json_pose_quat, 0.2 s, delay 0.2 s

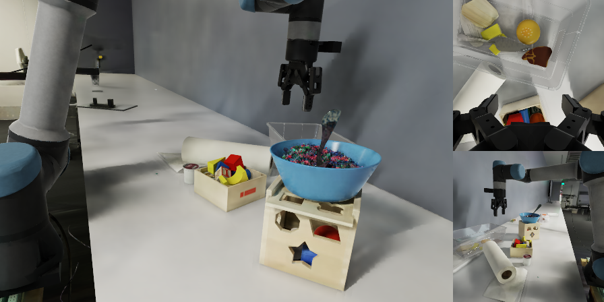R 626 -21 231, 1 0 -100, -7 -100 0, 85. Camera 126 -626 350, 43 85 -31, 90 -44 5
{"arm": {"position": [0.626, -0.021, 0.231], "rotation": [0.001, -0.999, 0.033, -0.005], "gripper": 0.085}}

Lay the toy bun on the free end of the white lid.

{"arm": {"position": [0.705, -0.009, 0.156], "rotation": [0.000, -0.997, -0.071, -0.001]}}
